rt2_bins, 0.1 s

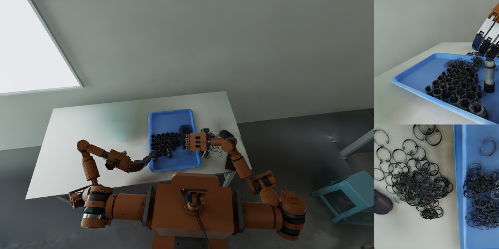R 503 -54 110, 28 -57 -77, -87 -49 5, 108, tips -130 -34 145, -217 -157 116, -195 -189 113, -166 -214 101. L 407 430 181, 94 1 -35, 14 -93 35, 121, tips -131 38 143, -216 177 107, -191 209 105, -161 232 94. Camera -166 12 1399, 56 4 -83, 6 -100 0

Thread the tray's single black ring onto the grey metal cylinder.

0 127 127 124 128 128 128 14 128 128 128 128 128 128 128 128 128 128 128 128 128 128 128 128 128 128 0 128 128 128 128 128 128 128 128 128 128 128 128
